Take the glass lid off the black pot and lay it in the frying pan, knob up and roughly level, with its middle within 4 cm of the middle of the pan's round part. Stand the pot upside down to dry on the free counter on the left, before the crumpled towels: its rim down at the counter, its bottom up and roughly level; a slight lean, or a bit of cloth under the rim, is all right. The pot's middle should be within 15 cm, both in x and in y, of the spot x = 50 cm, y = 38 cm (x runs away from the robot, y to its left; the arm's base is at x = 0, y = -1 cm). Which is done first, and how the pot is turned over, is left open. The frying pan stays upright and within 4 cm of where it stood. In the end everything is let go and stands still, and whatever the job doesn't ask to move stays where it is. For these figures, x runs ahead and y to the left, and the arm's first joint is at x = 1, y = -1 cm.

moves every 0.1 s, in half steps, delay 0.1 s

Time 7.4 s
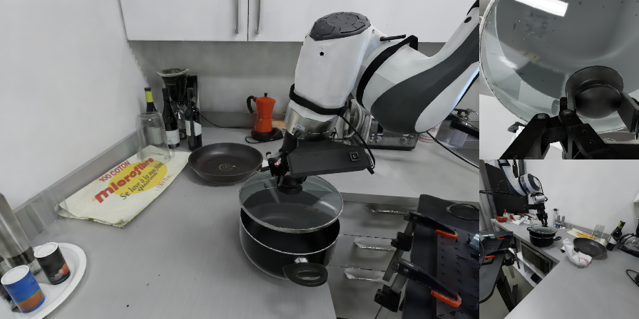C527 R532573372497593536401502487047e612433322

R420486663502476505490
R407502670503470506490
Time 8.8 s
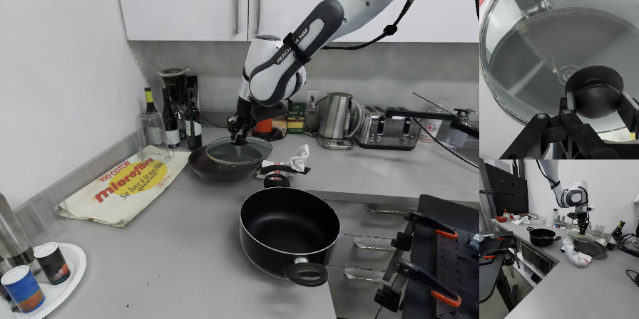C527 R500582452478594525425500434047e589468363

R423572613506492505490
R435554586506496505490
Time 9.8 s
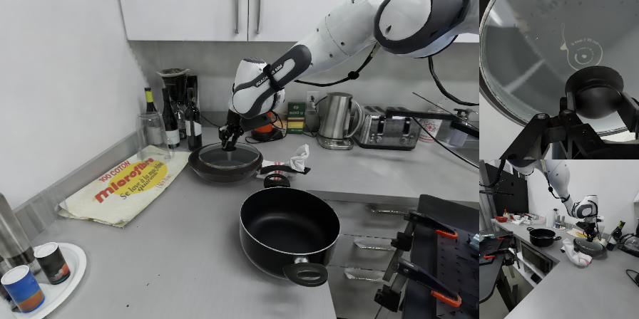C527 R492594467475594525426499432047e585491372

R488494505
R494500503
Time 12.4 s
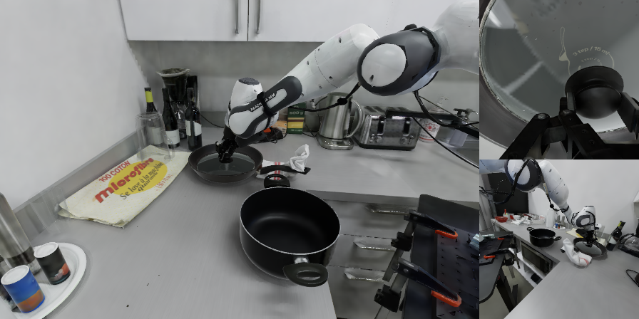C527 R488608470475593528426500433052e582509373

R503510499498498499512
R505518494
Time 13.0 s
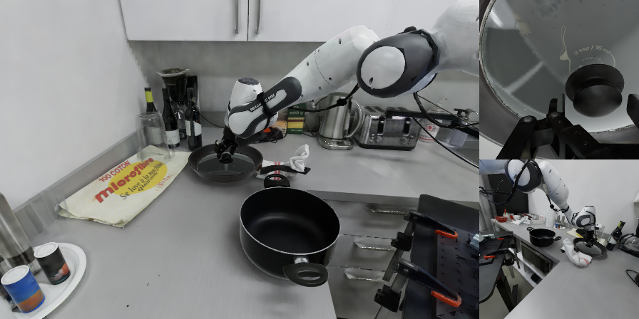C527 R488610470475593528426501432065e582511373

hold
hold
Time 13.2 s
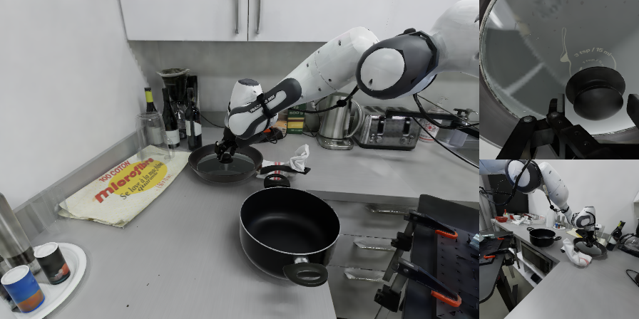C527 R488610470475593528427501432065e582511373

hold
hold
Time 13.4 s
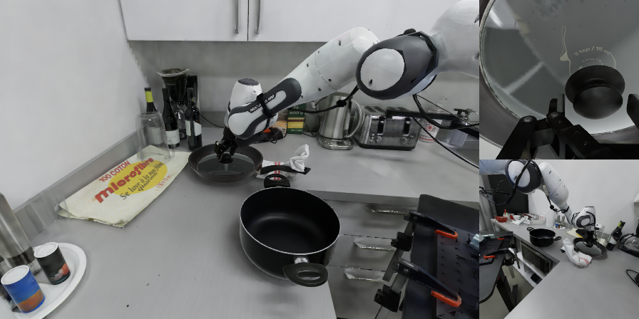C527 R488609470475593528427501432065e582511373

hold
hold
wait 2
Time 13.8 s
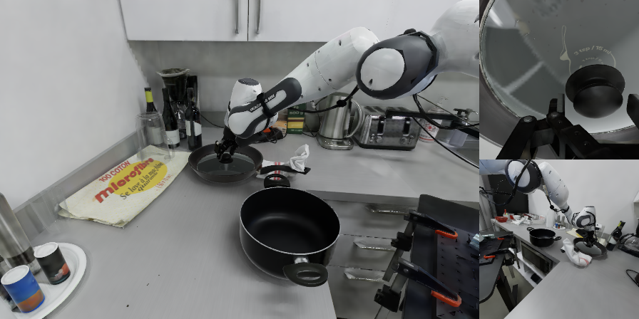C527 R488609470475593527427500432065e582511373

hold
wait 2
R502486496500500500524
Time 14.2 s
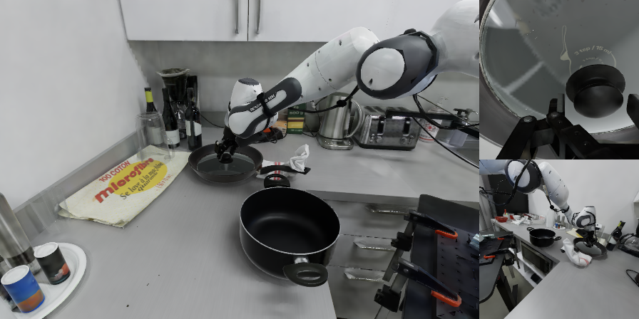C527 R488609470475593527427500432065e582511373

R502470496500500500524
R506428492498504499522
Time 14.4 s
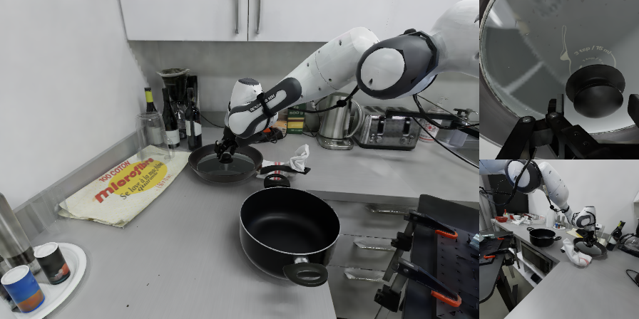C527 R488609470475593527427500432071e582511373

R511388488494506499513
R533360463481516493500
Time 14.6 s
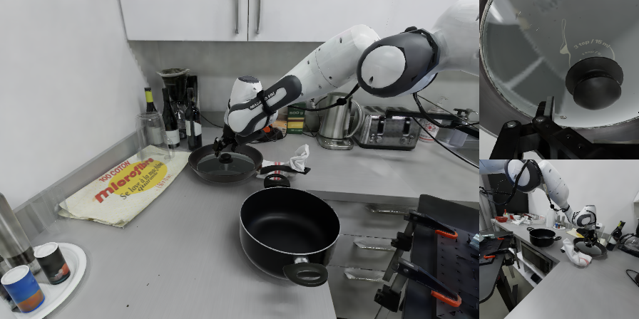C527 R487606471474593528427500432086e582509373

R555348438469526486500
R583370401457536482500
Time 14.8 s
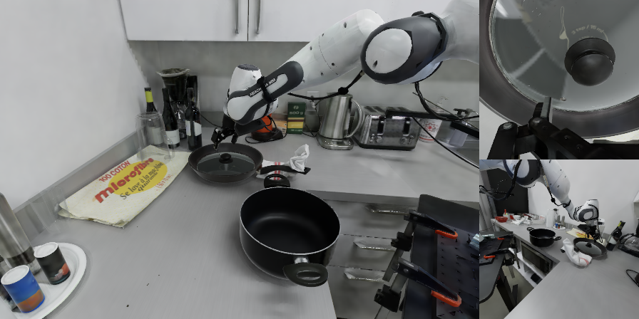C527 R488596470476594525425499434088e583502373

R604396374450542479500
R623440354445548476500
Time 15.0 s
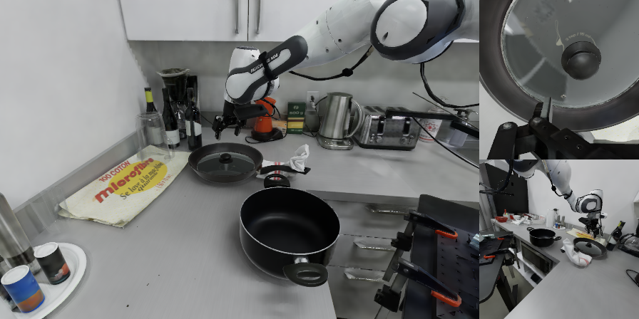C527 R493584463483598514419494442088e585489371

R632470345443552475500
R635488345443554475500
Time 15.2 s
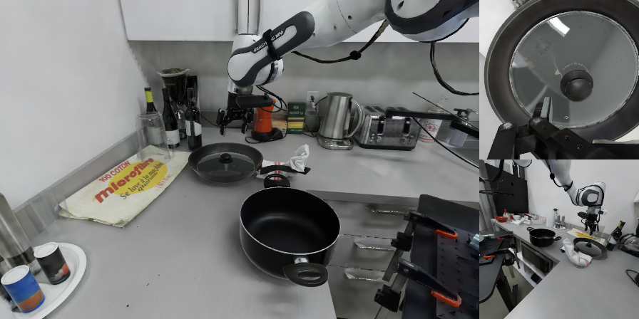C527 R501581453490600501413492452088e587480370

R634494346443556475500
R633494348446556474500
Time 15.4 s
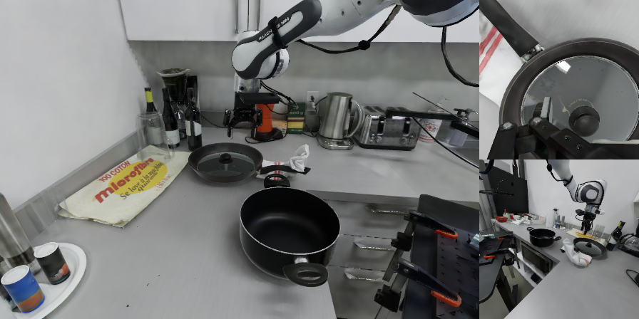C527 R510581443496599487407491464088e590475369

R630494349448554475500
R620506355456548477500
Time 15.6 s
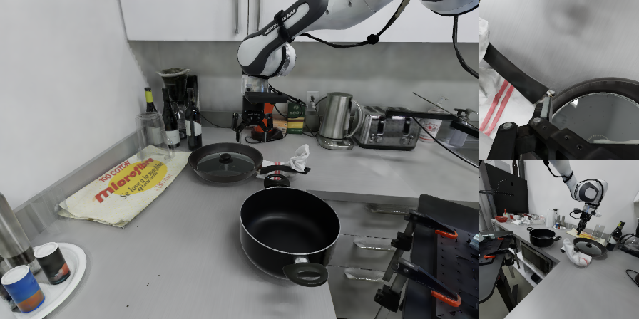C527 R516582435499597476404492474088e592472369

R611518359461544480500
R587534381473536483500
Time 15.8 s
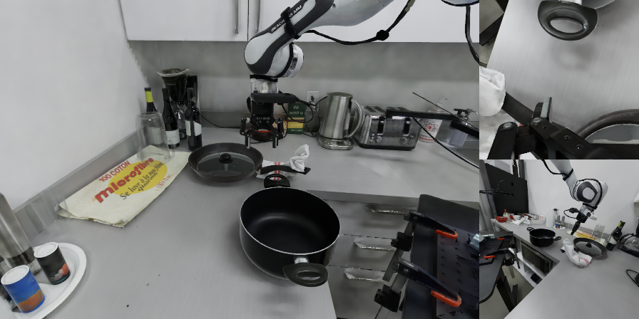C527 R524583425500593464401494484088e595468368

R567546402482528486500
R543542434491520491500
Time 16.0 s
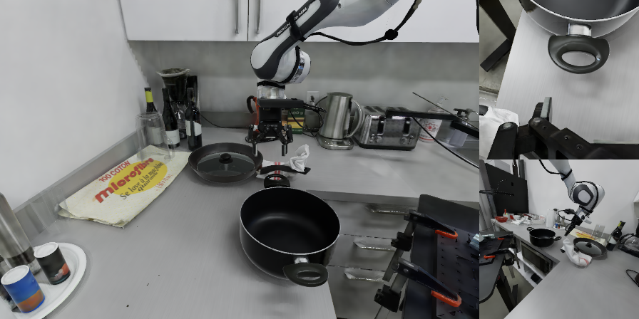C527 R529587417501590456400497491088e597466368

R526534459498516495500
R516516479502514496500
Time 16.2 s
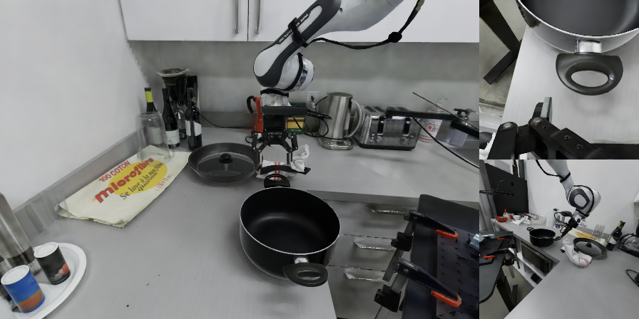C527 R532592411502588453400499493088e597465368

R511504492505514496500
R508496497506514497500
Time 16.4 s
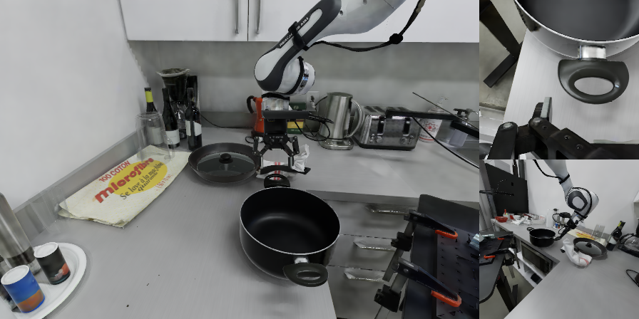C527 R533593410502588452400499493088e597465368

R507494499506512497500
R509494500505512498500
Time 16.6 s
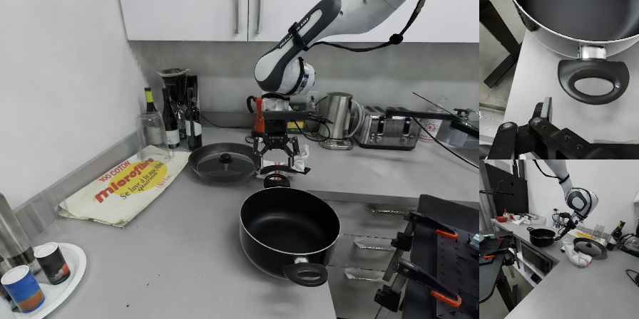C527 R532593410502588453400499494088e597465368

R509494500504512497500
R510492498504510497500
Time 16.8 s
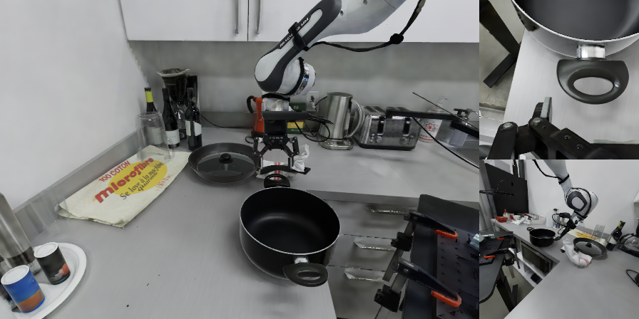C527 R532593410501588453400499496088e597465367

R509492500504506497500
R507496499
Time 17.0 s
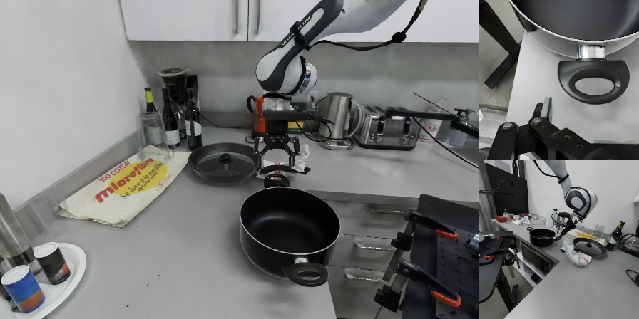C527 R533592410501589454400500499088e598463367

R503498499
hold
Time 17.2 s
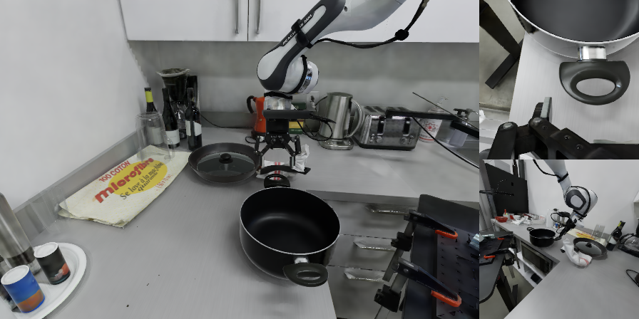C527 R534592409501589455400500499088e598463366

R501504503
R498504504
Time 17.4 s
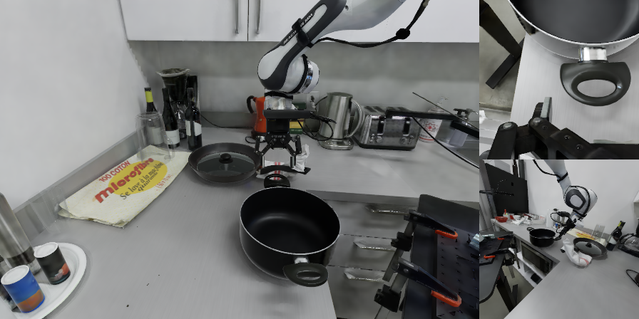C527 R534592409501589455400500499088e598462366

R498504504
R498504504
R496504503
R496502503
R496502503
R496502503
R496512500
R496522500
R494540495
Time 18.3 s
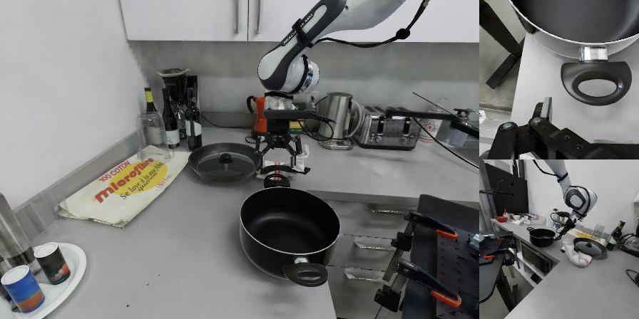C527 R534592409501589455400500499088e598463366

R493554492
R493558483
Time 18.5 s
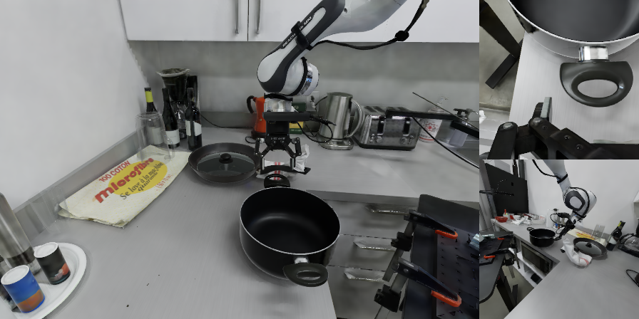C527 R533595409501589455400500499088e597464367

R492558476
R495544466
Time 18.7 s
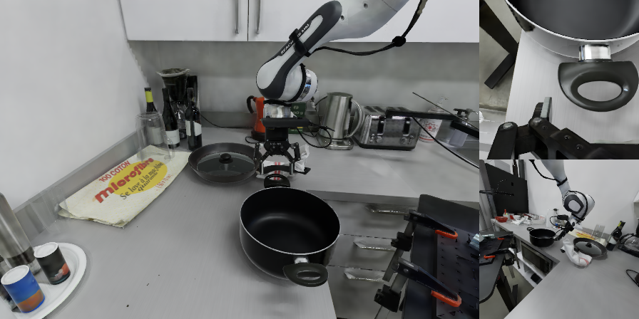C527 R533599407501589455400501499088e596466367

R498530456
R499514454
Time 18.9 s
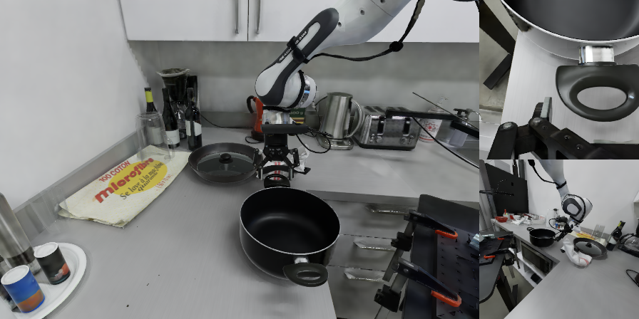C527 R533603405502589455400501499088e595467367

R500504457
R501496464
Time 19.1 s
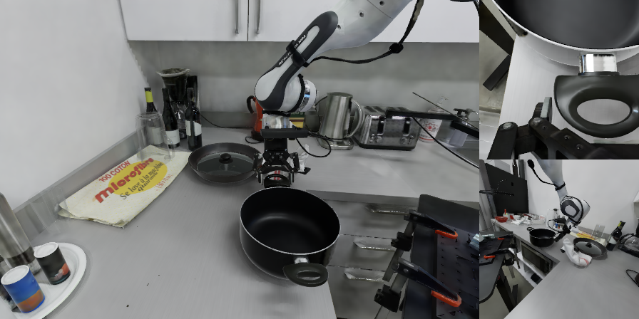C527 R532604403502589455400501498088e595467367

R502490470
R504488479
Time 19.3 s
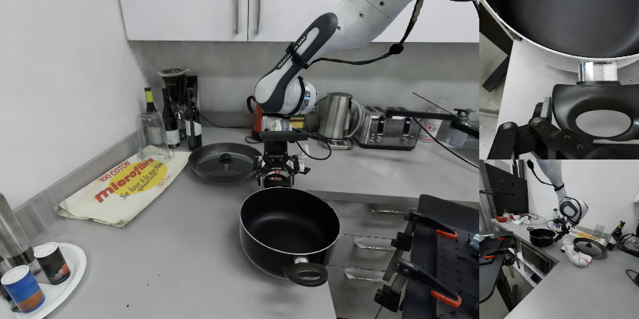C527 R532605401502589455400501498088e594467367

R504486484
R503486486
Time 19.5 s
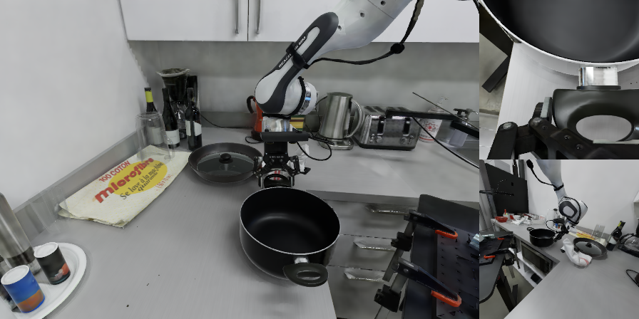C527 R532605400502589455400501498088e594466366

R502488488
R502488488
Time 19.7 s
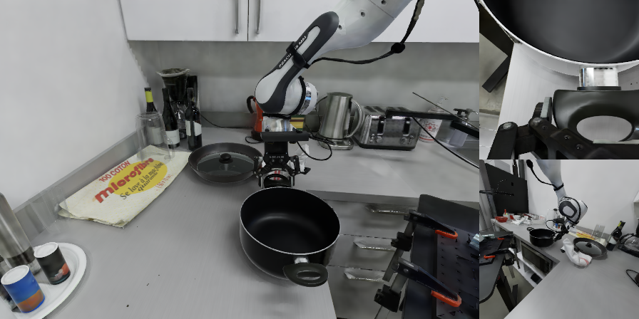C527 R532605400502589455400501498088e594466366

R502488488
R501488489
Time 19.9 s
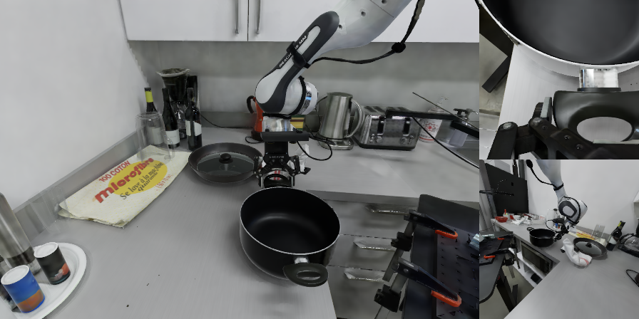C527 R532605400501589455400501498088e595465366

R502492492
R502494496
